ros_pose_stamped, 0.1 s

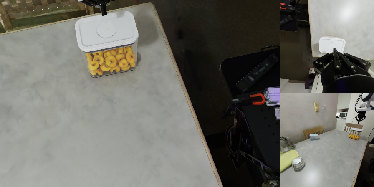R 504 -347 253, 1 -1 -100, 100 5 1, 0. Camera 554 161 819, -12 -43 -90, -96 27 0
pose: {position: {x: 0.5043, y: -0.3472, z: 0.2529}, orientation: {x: 0.688, y: 0.726, z: -0.002, w: 0.006}}
gripper: {position: 0.0003}

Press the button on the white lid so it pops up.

pose: {position: {x: 0.5111, y: -0.3634, z: 0.2539}, orientation: {x: 0.708, y: 0.706, z: 0.002, w: -0.002}}
